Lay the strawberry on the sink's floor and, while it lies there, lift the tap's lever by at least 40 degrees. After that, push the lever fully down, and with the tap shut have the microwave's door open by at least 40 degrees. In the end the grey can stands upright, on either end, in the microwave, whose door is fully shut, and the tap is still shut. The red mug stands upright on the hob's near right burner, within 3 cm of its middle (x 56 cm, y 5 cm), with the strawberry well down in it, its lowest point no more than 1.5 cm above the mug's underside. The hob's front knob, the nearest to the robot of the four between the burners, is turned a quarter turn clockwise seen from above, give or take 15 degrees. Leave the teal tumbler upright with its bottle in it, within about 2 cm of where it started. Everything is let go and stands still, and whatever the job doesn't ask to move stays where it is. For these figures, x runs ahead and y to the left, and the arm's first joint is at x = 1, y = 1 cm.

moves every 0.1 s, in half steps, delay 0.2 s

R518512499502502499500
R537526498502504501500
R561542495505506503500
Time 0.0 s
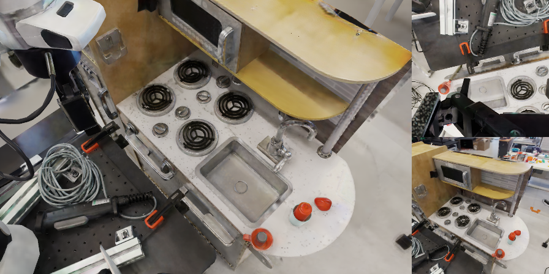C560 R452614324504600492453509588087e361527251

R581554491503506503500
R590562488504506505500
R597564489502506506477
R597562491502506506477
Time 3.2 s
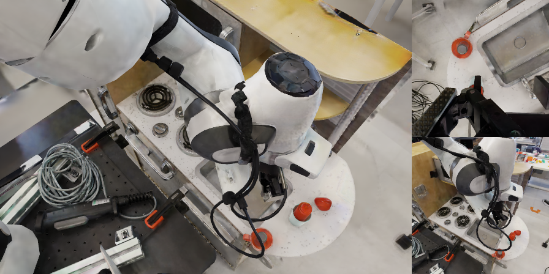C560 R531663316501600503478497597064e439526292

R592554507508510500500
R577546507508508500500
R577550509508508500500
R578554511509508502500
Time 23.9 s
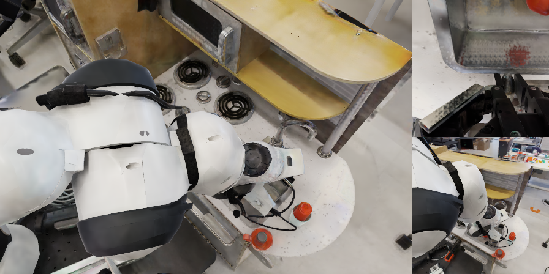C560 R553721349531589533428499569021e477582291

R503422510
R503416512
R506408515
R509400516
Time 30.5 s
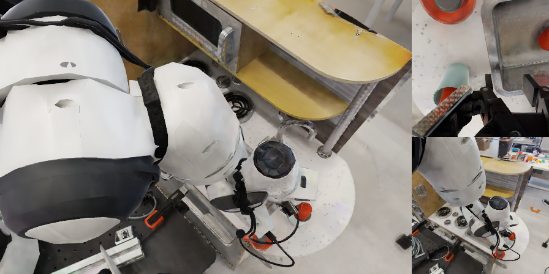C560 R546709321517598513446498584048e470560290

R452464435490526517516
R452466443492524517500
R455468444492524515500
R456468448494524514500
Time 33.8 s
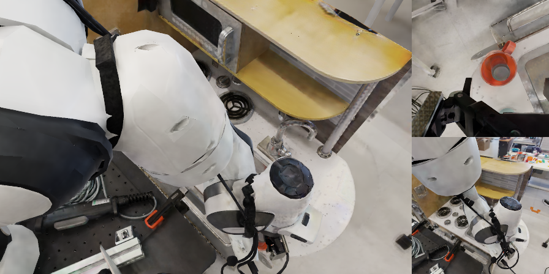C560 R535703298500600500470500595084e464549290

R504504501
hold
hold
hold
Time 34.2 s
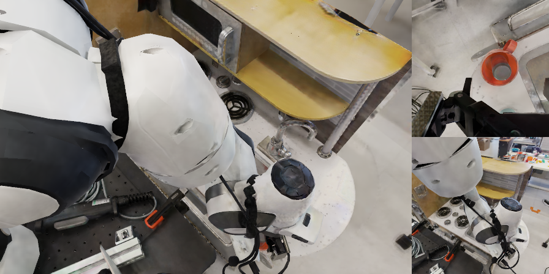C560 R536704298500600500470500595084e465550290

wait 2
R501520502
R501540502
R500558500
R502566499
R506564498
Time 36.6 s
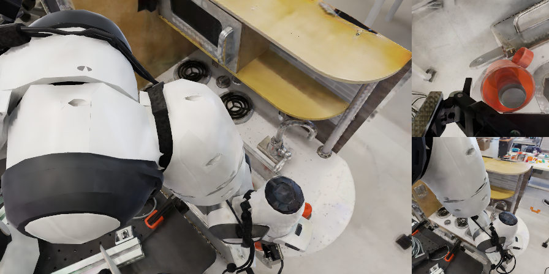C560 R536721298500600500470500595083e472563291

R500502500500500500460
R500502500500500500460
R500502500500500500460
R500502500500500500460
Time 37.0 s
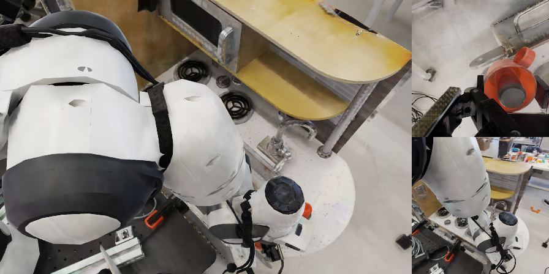C560 R536721298500600500470500595059e472563291

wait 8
R498478501
R499454502
R484426530
R467400558500498500490
R448404580
R429418591
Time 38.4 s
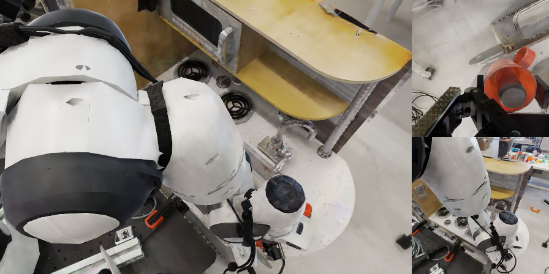C560 R537719300501600501469499595059e471562291

R418438592495502506490
R430456566495502506490
R434464559495504504490
R439466555495504504490
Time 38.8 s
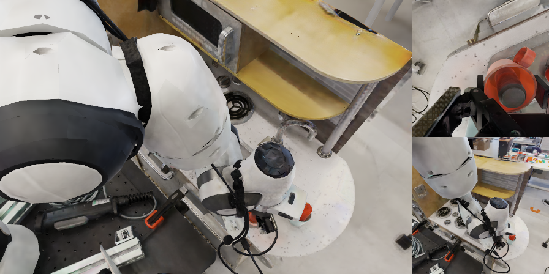C560 R532712314502600502466498594059e467556297

R439464561496504501490
R448462550
R447460555
R444460558
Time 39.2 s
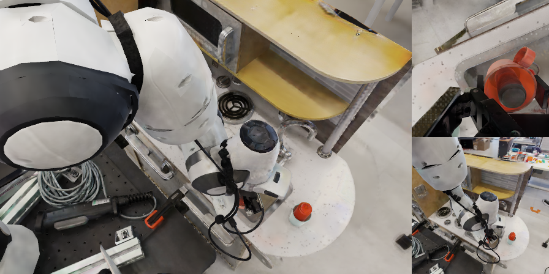C560 R525712325500600502465498594059e464554303

R442458565496504499490
R449460552
R447460555
R446460557496504499490
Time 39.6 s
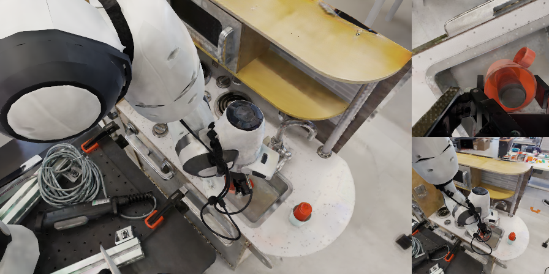C560 R519711336500600502464498593059e461554309

R443460562
R450462550
R449462552496504499490
R447462555496504499490
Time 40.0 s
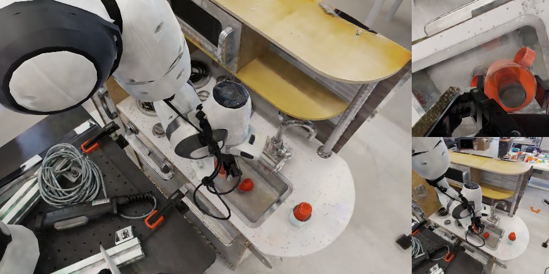C560 R513710347500600502463498593059e457553315

R445460562
R454462549496504499490
R453462553496504499490
R454462557496504499490
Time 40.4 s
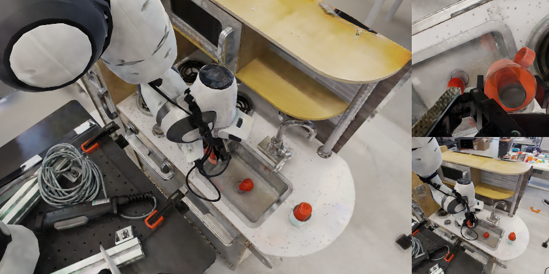C560 R507710357500600503463498593059e453553320

R450462564496504499490
R459464553494504500490
R461478551494504502490
R465488545494504502490
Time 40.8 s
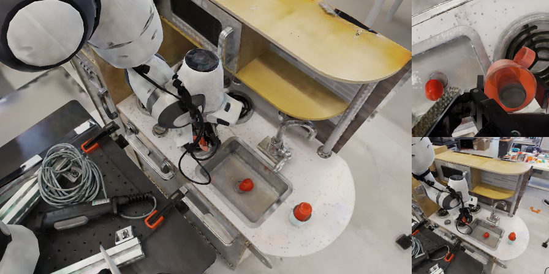C560 R500709367501600503461498592059e449552325

R470498540494506502490
R478504531494506500490
R485514521494506500490
R491520511494506500490
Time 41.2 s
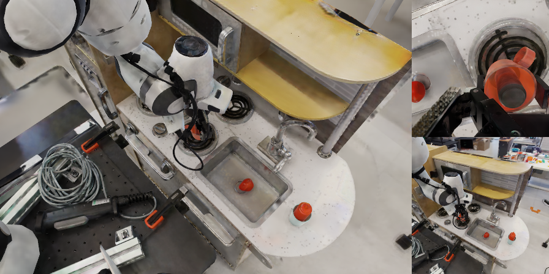C560 R495709375500600503461498592059e445553329

R497520505494506500490
R501518502496506499490
R502514501496506499490
R501504502498506499490
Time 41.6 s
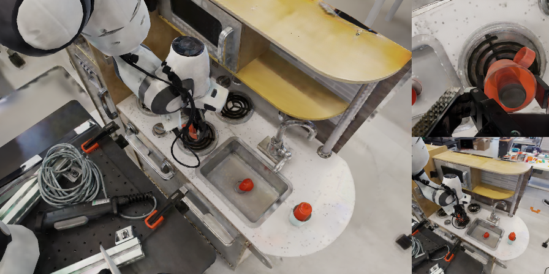C560 R493713378500600502461498592059e445556332

R501502504498506499490
R501502504498506499490
R501504504498506499490
hold
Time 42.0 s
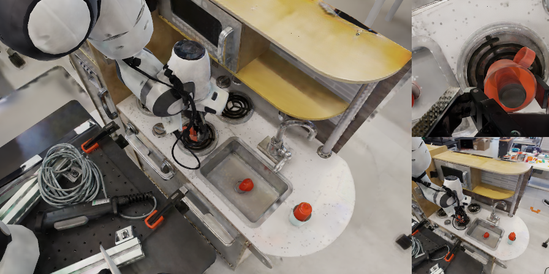C560 R493716378499600501461498592059e446559333

hold
hold
hold
hold
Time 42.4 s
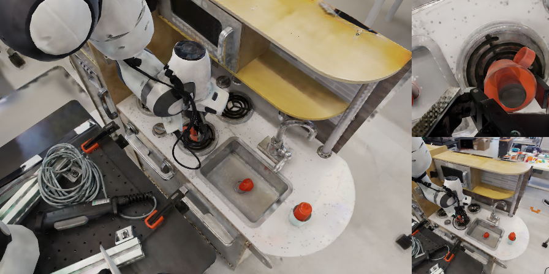C560 R494716378499600502461498592059e446559333

hold
R498500499498500499519
R498498499498500499519
R499498498498500501519
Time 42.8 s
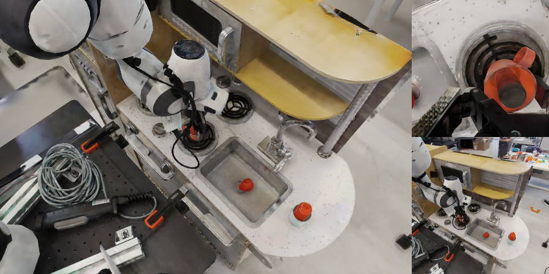C560 R494716378500600501463499593059e445559334

R499498498500500500513
R503494497
R503492497
R503490497
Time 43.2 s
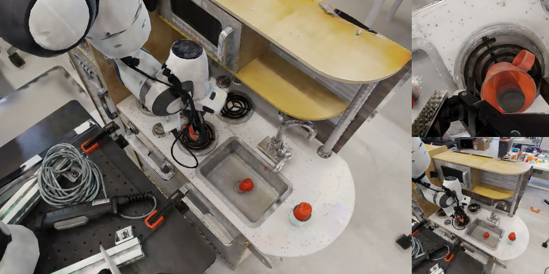C560 R493717379501600500463500593077e444560335

R501492498
R499492498
R499492498
R499492498
R499492498
R498492499
R498494499
R497496497
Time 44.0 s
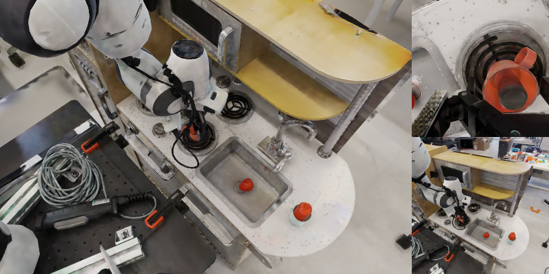C560 R494716378501600500464500593077e444560335

R494498495
R494498495
R493498498
R494498500
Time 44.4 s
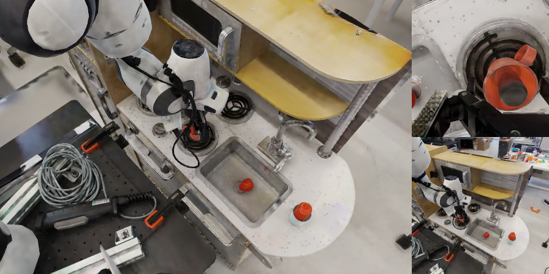C560 R494716378501600501464500593077e444559334

hold
hold
hold
hold
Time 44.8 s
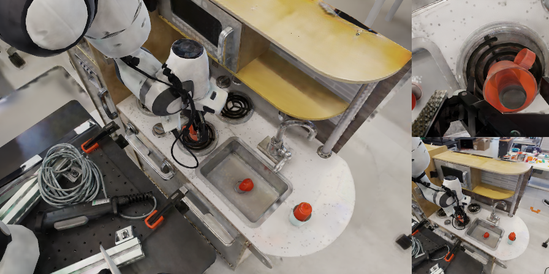C560 R493716378500600501463500593077e444559334

hold
R502480501
R502456501
R505414503501496498500
R504378501501492496500
R509350502504484491500
R511336501506478486500
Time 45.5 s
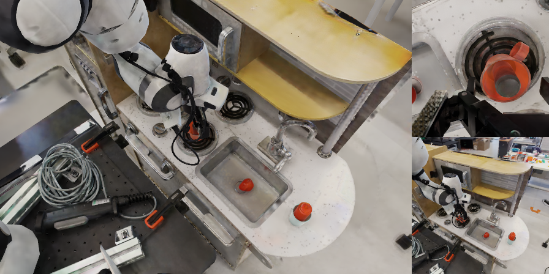C560 R495710380502600502463498593077e443555332

R515334500509472481474
R515338500511468480474
R517342501512466478476
R522346504514466475493
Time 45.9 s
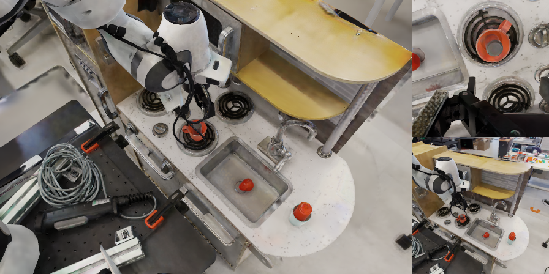C560 R497687382507599509453496588068e437540323

R524346510514466475500
R524348512516466475500
R523346516516466475500
R525346516516466475500
